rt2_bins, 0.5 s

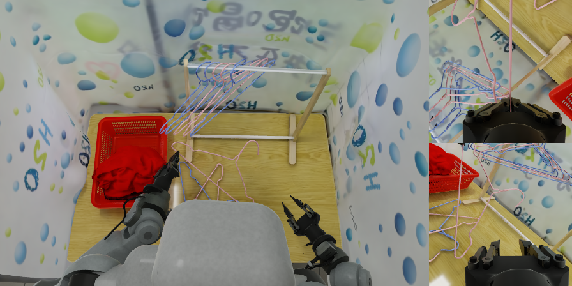R 289 -250 212, 77 45 -45, 63 -66 41, 35. L 417 113 261, 89 -22 -40, -15 68 -72, 4. Camera 12 -29 1352, 38 2 -93, 5 -100 0

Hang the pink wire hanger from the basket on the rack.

0 135 123 134 151 134 107 153 134 91 145 138 109 108 255
